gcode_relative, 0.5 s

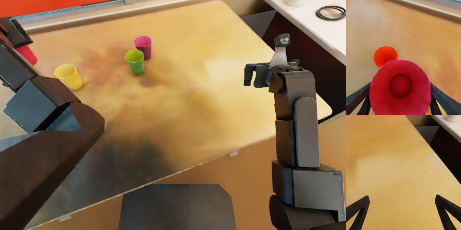R 604 -271 134, 84 -8 -54, -1 -99 14, 99. L 644 538 191, 54 45 -71, 65 -76 1, 76. Base. Camera 217 25 508, 49 0 -87, 1 -100 0

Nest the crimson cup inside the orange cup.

T2 G91 G1 X10.3 Y23.2 Z-1.3 A0.5 B-0.3 C0.1 S69.9
